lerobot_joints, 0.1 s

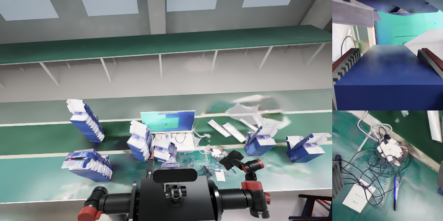R joints 112 -58 -74 -139 41 124 -19, 316 -411 325, 59 -1 -81, 46 -81 35, 70. L joints -57 -115 101 -90 -153 28 95, 413 156 184, 99 -15 0, -1 -2 100, 41. Camera -94 25 1356, 66 0 -75, -3 -100 -3
{"right_j1.pos": 111.6, "right_j2.pos": -58.3, "right_j3.pos": -73.9, "right_j4.pos": -139.2, "right_j5.pos": 41.0, "right_j6.pos": 124.3, "right_j7.pos": -18.9, "right_grip.pos": 100, "left_j1.pos": -57.1, "left_j2.pos": -115.0, "left_j3.pos": 100.6, "left_j4.pos": -90.2, "left_j5.pos": -153.4, "left_j6.pos": 28.2, "left_j7.pos": 94.8, "left_grip.pos": 58}

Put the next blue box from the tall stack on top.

{"right_j1.pos": 111.6, "right_j2.pos": -58.3, "right_j3.pos": -73.9, "right_j4.pos": -139.2, "right_j5.pos": 41.0, "right_j6.pos": 124.3, "right_j7.pos": -18.9, "right_grip.pos": 100, "left_j1.pos": -58.6, "left_j2.pos": -116.4, "left_j3.pos": 98.2, "left_j4.pos": -85.1, "left_j5.pos": -153.5, "left_j6.pos": 31.5, "left_j7.pos": 95.0, "left_grip.pos": 49}
